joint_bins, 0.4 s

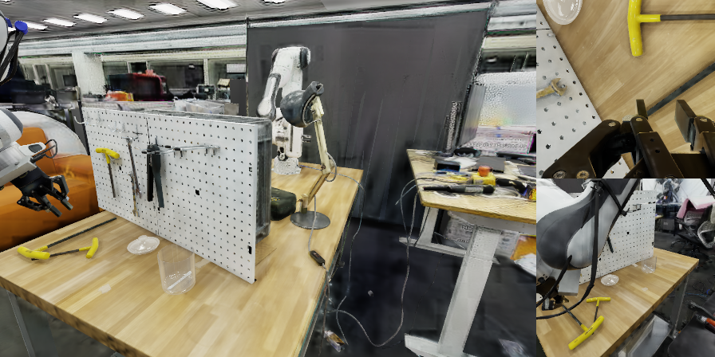R joints 20 49 38 -98 -69 117 40, 482 452 114, 39 -30 -87, -68 54 -49, 32. Camera 141 -476 473, 83 47 -31, 50 -87 2

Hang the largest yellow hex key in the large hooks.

110 129 129 111 147 169 196 92
